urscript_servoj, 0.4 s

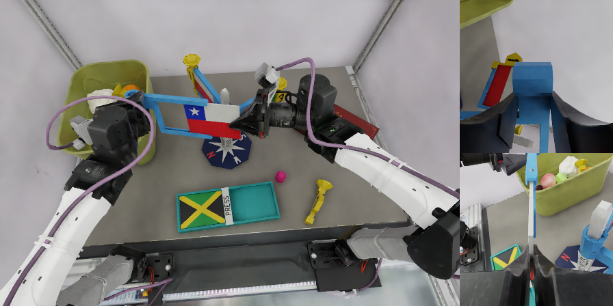R joints 29 80 65 4 -44 7, 304 1 312, 27 95 -13, 92 -29 -26, 4. L joints -19 62 56 -12 -28 -97, 375 234 325, 94 18 -28, 28 3 96, 40. Camera -33 32 816, 45 -3 -89, -7 -100 -1
servoj([0.5126, 1.4038, 1.1409, 0.0758, -0.7727, 0.1157]) # right
rq_move(244) # right
servoj([-0.3268, 1.0770, 0.9773, -0.2142, -0.4864, -1.6999]) # left
rq_move(140) # left

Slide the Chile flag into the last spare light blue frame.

servoj([0.6123, 1.5384, 1.2339, 0.1463, -0.6670, 0.1465]) # right
rq_move(255) # right
servoj([-0.3268, 1.0769, 0.9773, -0.2155, -0.4870, -1.7050]) # left
rq_move(255) # left
